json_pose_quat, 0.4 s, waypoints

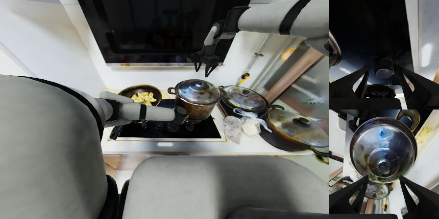R 584 -151 335, 1 0 -100, 91 42 1, 77. L 425 3 31, 10 19 -98, -90 44 0, 69. Base. Camera 64 61 561, 70 0 -71, 0 -100 0
{"right": {"position": [0.584, -0.151, 0.335], "rotation": [0.004, 0.539, 0.842, 0.001], "gripper": 0.077}, "left": {"position": [0.425, 0.003, 0.031], "rotation": [0.091, -0.524, 0.845, 0.055], "gripper": 0.069}, "base": [0.000, 0.000, 0.000]}

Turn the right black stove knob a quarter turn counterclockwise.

{"right": {"position": [0.584, -0.151, 0.336], "rotation": [0.004, 0.539, 0.843, 0.002], "gripper": 0.078}, "left": {"position": [0.425, 0.001, 0.038], "rotation": [0.091, -0.522, 0.846, 0.052], "gripper": 0.070}}
